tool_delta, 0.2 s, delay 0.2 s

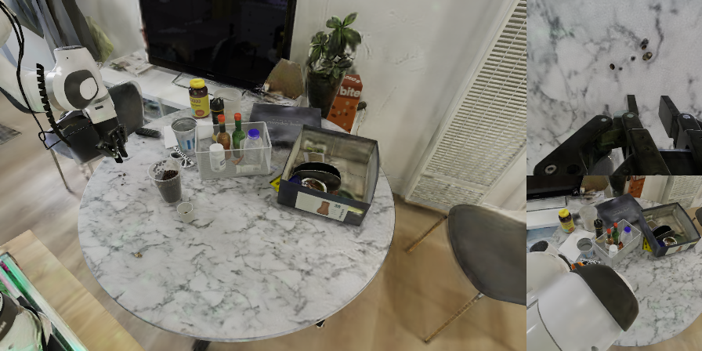R -450 640 728, 8 99 -7, 16 5 99, 27. Camera 735, 2 70 71, 100 -3 0

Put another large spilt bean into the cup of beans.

R513513527500487529500
